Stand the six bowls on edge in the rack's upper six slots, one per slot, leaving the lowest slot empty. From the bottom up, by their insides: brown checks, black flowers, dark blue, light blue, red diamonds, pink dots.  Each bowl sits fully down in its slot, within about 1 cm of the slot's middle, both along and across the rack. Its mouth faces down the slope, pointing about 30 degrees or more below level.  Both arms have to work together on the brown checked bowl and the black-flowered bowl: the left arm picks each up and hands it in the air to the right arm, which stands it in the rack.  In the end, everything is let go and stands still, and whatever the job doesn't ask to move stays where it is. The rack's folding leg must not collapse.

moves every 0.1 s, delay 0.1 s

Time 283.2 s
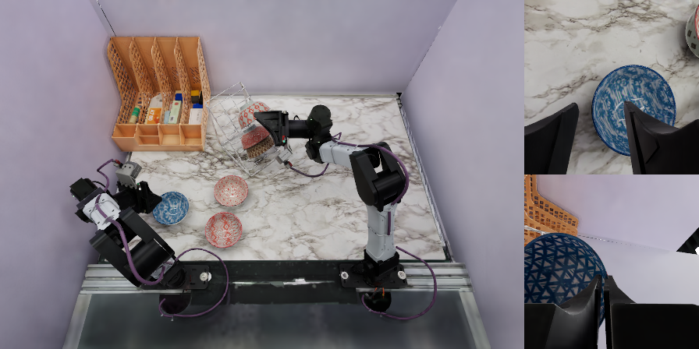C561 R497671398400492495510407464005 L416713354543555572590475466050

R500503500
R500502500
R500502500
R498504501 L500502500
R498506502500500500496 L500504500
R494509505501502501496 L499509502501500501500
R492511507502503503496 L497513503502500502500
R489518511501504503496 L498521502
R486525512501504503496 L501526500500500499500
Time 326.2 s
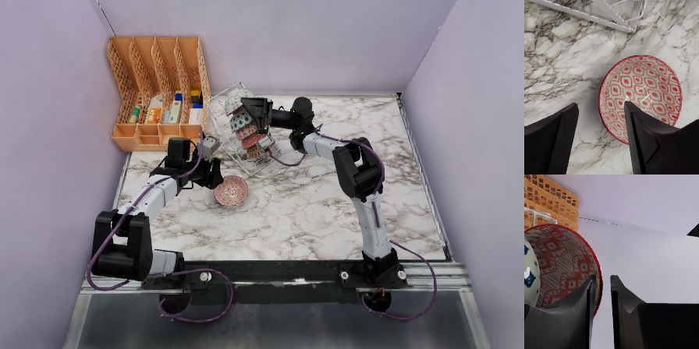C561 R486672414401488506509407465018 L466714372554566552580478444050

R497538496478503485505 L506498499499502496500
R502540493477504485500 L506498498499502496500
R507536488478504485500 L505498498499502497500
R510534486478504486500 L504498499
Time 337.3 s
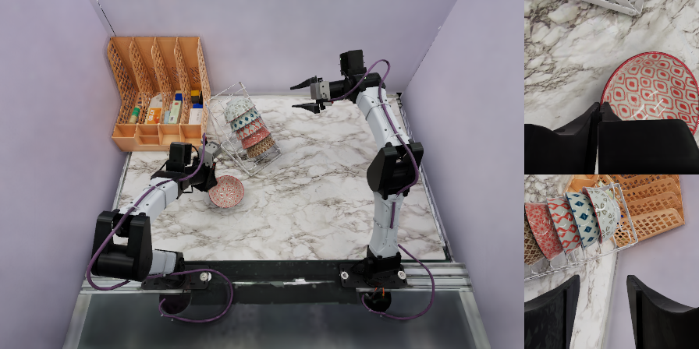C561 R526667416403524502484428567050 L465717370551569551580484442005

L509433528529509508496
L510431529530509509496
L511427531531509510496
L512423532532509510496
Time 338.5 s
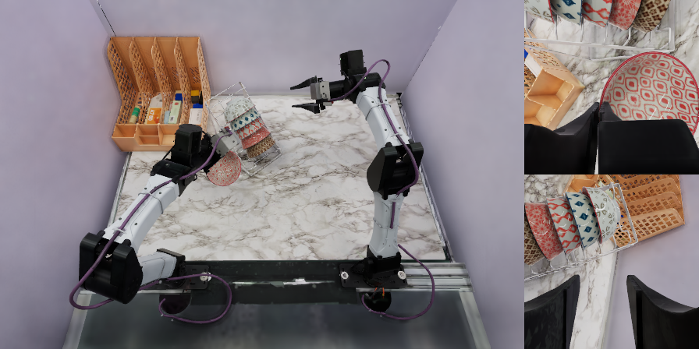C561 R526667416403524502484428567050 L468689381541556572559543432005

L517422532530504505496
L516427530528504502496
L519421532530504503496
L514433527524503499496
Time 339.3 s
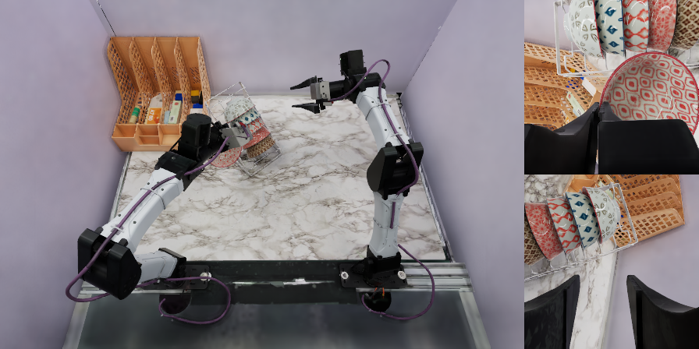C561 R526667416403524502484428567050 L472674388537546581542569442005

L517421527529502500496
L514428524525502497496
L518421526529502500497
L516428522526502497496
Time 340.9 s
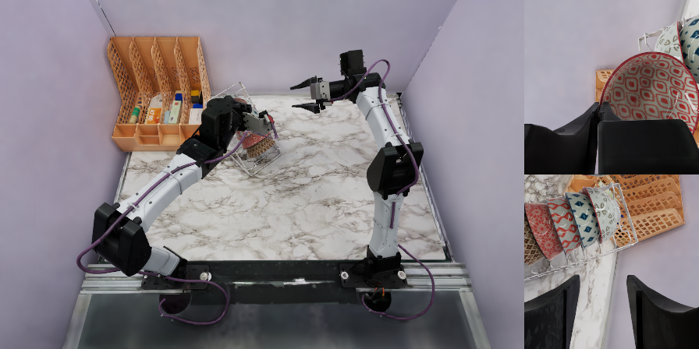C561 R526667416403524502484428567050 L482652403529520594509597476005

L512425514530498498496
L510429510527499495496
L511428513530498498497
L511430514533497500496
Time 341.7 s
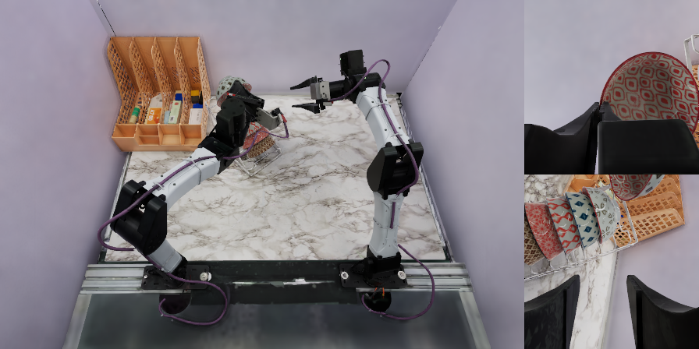C561 R526667416403524502484428567050 L488648413522501598487599502005

L503473509524496500496
L501473506521498498496
L499470504519499495496
L499469503518500494497
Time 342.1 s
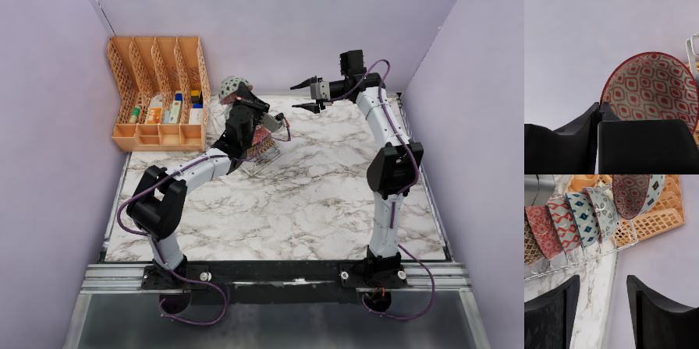C561 R526667416403524502484428567050 L491655418518495598475596510005

L499474504516501493496
L499475504514501493497
L498475503514501492497
L497477504512501492496
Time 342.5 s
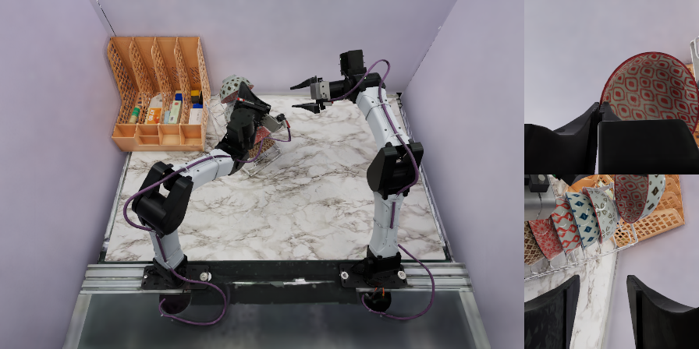C561 R526667416403524502484428567050 L491656420517491598473595514005

L496480504511502493496
L496483505510502493496
L495485506509502493497
L495486506508501493497
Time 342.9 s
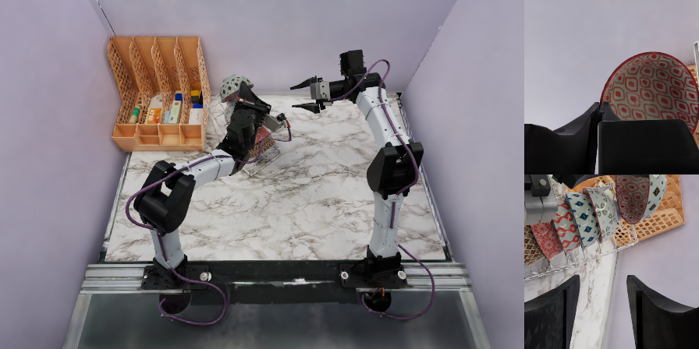C561 R526667416403524502484428567050 L491656420517488598474595516005

L495486506508501494496
L495486506507502494497
L497486505507502494496
L498484503507503493497
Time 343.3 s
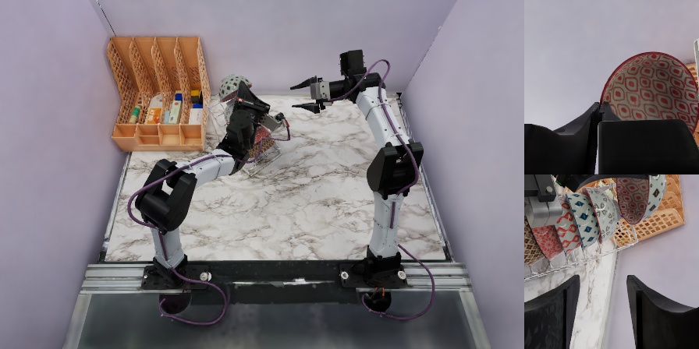C561 R526667416403524502484428567050 L490657421516488598473595516005

L500481501508503493496
L501480500508503493496
L502479500508503493496
L502479499507503494497
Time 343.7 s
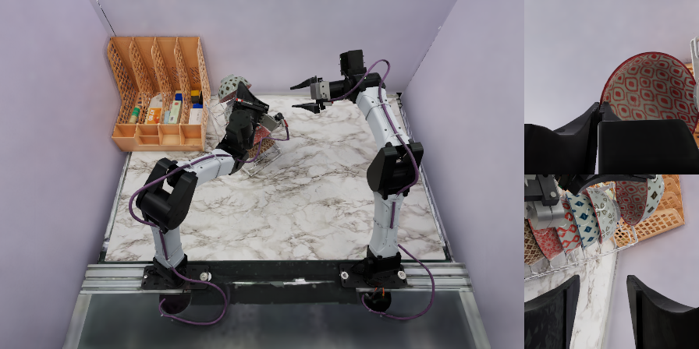C561 R526667416403524502484428567050 L490658422516487598474595517005

L501480499507502495497
L499482499505501496497
L498485499504500497496
L499489500
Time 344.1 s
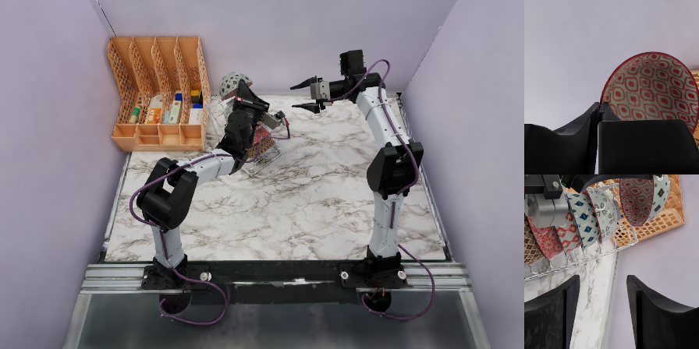C561 R526667416403524502484428567050 L490655422518482597478595521005

L499494500
L500498499
L500500499
L500501499
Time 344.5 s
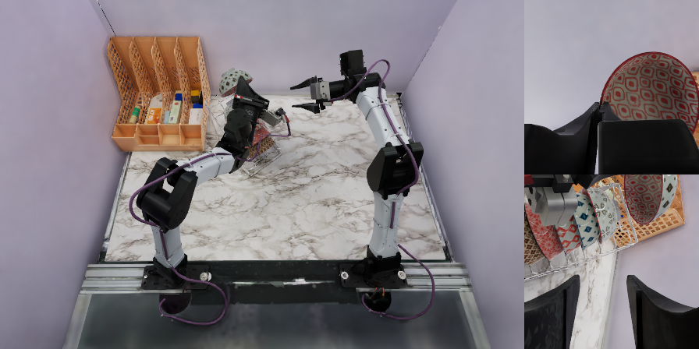C561 R526667416403524502484428567050 L490652422517480596480595524005

L500501499
L499503501
L498505502
L494510504499497499497
L490514506500496497496
L487522510499495496497
L485529512498494496497
L486532512498495497497
L488531510498495498497
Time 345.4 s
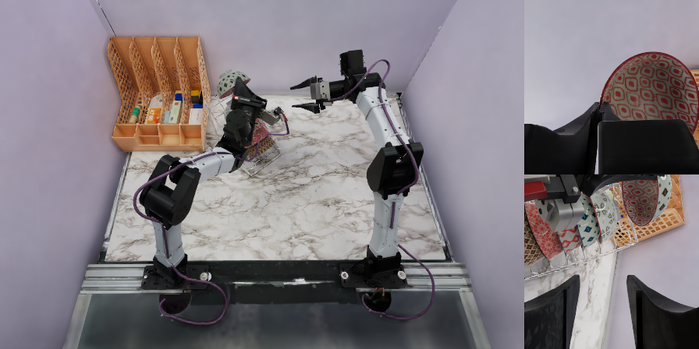C561 R526667416403524502484428567050 L488656424514479597482596523005

L491528506499497499497
L493526504499497499497
L495526501
L496527499498498500496
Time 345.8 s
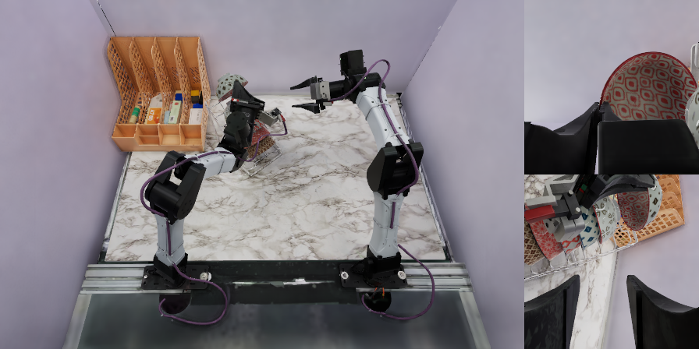C561 R526667416403524502484428567050 L486661427512479597483596523005

L498528498497499501496
L500529497496499502497
L501528497496499502497
L502527497495499502497
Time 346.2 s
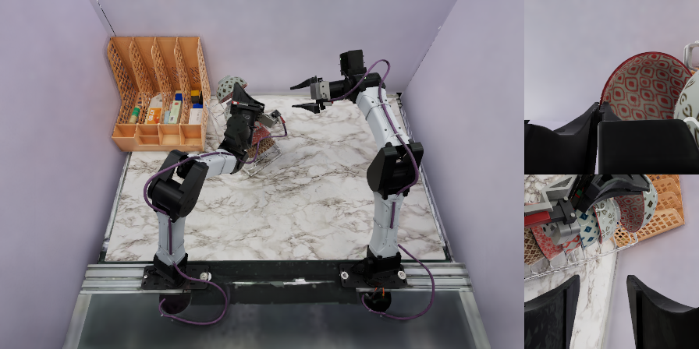C561 R526667416403524502484428567050 L486663427511478597483596524005

L501525496495499502497
L501523496496499502497
L501522497496499502497
L502520497496500502497
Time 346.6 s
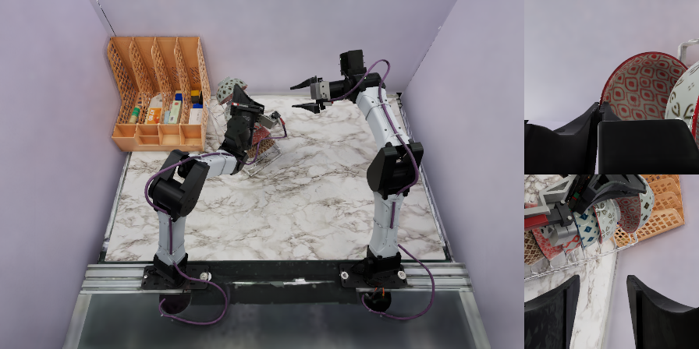C561 R526667416403524502484428567050 L486665427511478597483596523005

L502524497493500501515
L503529497490500500515
L502523498487499495520
L502515498485499491508
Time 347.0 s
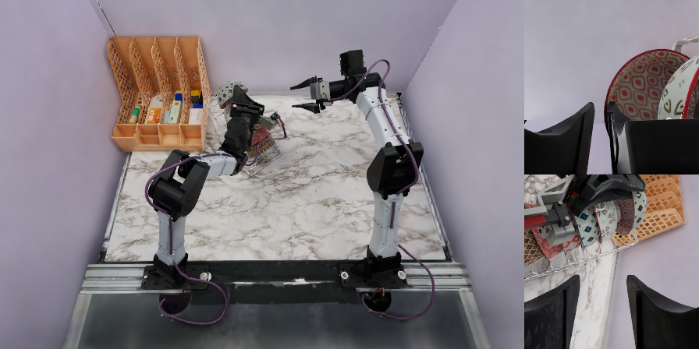C561 R526667416403524502484428567050 L485666426511480597484596522019

L503528495481499491505
L503535491480498491500
L504532485482498491500
L507532481482497492500
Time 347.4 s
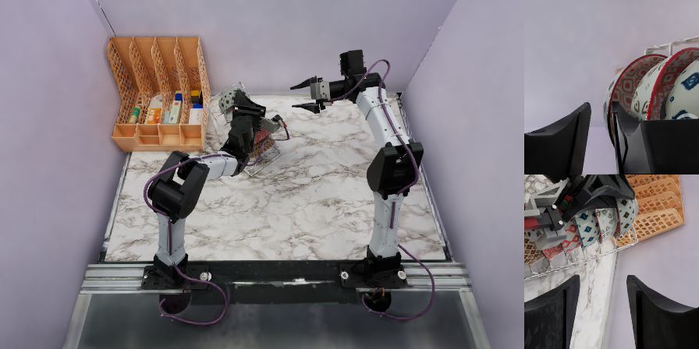C561 R526667416403524502484428567050 L487673426510491599492599510025

L510522478482497493500
L512512476482498494500
L514496472485499495500
L513481469489499496500
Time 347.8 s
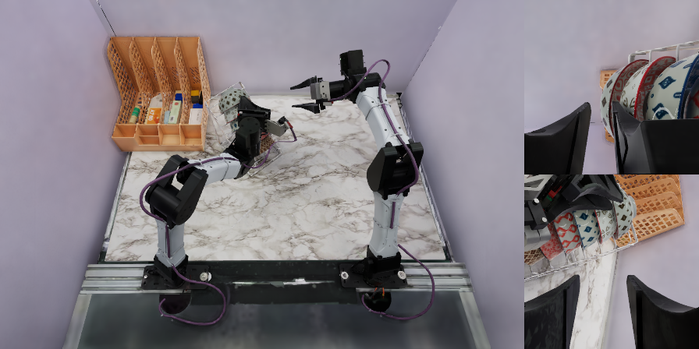C561 R526667416403524502484428567050 L491675421510500600501600500025

L508471470493499497500
L503469472494499498500
L495480479494498500526
L490490484494498501526
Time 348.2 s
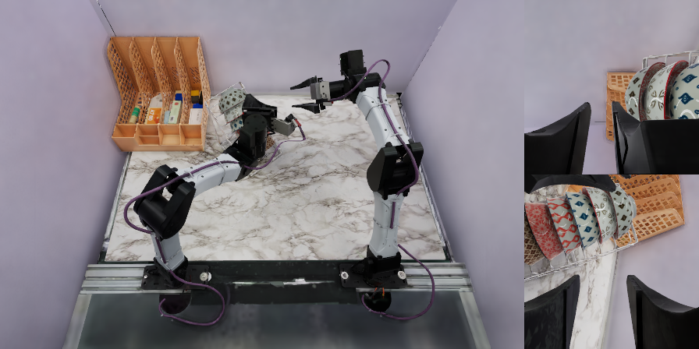C561 R526667416403524502484428567050 L496663413512501599507600498028

L491502490494498503519
L494510493493498503500
L495513495493498504500
L496514496493498504500
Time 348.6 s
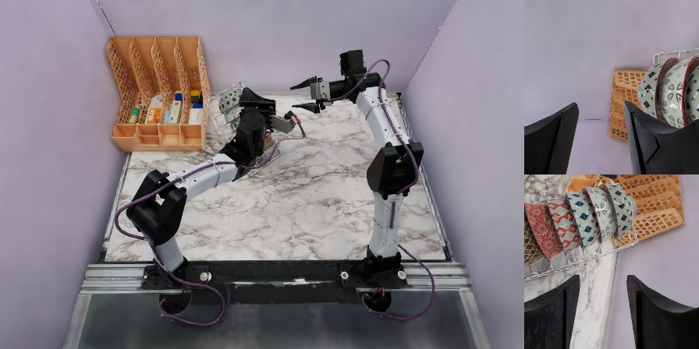C561 R526667416403524502484428567050 L495658411512500599508600499050

L496513496494498503500
L496512496494498503500
L496511496495499503500
L497509496496499502500
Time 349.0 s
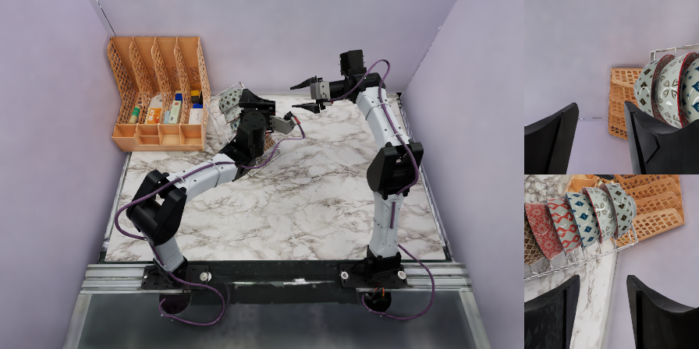C561 R526667416403524502484428567050 L494660411511503599507600496050

L498506497497500502500
L499506498
L499506499
L500506500
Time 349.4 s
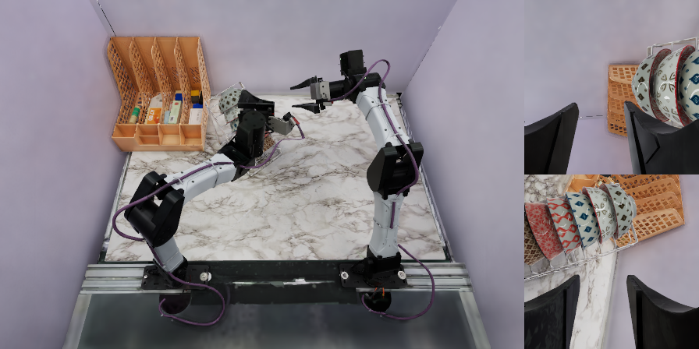C561 R526667416403524502484428567050 L493660410510505599506600494050

L501504500
hold
hold
hold
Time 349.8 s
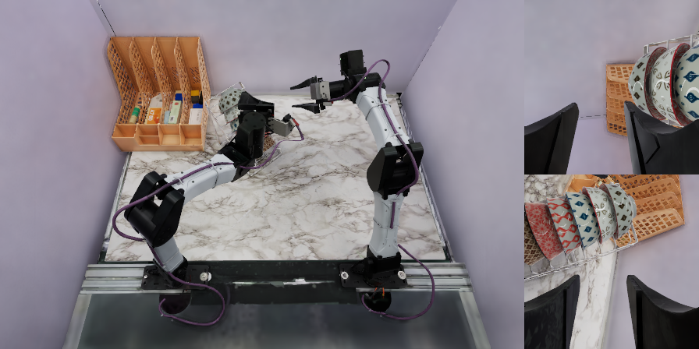C561 R526667416403524502484428567050 L493662410510507599505600493050

hold
hold
hold
hold
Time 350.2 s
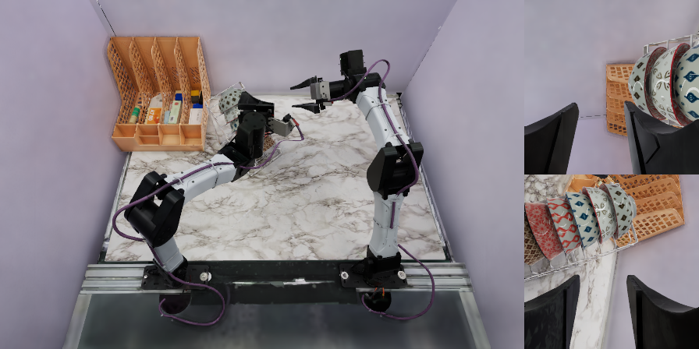C561 R526667416403524502484428567050 L493662410510507599505600493050

hold
hold
hold
hold
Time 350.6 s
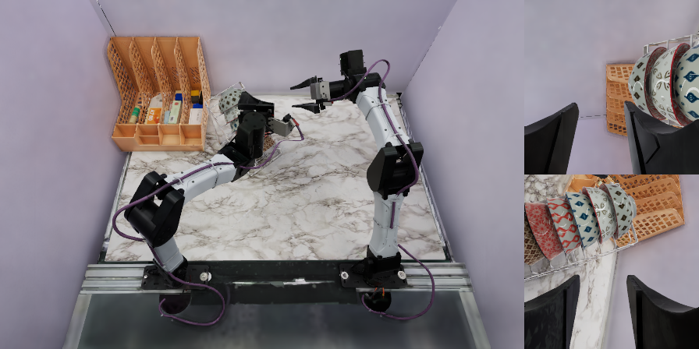C561 R526667416403524502484428567050 L493662410510507599505600493050

hold
hold
hold
hold
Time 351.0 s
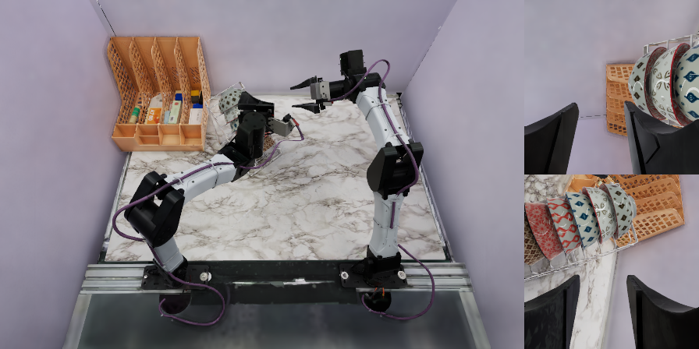C561 R526667416403524502484428567050 L493662410510507599505600493050

done
